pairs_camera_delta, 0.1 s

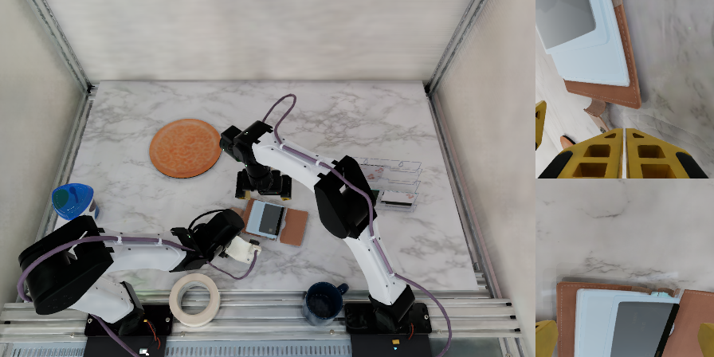R -4 48 1008, 13 52 85, 99 0 -15, 87. L -89 127 991, 26 -15 95, -43 87 26, 0. Camera 944, 1 -51 -86

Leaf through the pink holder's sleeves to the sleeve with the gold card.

R: grip=-1 | L: position x=+15 y=-9 z=-7 rotation rx=+0.1 ry=+3.0 rz=-0.7 grip=+1
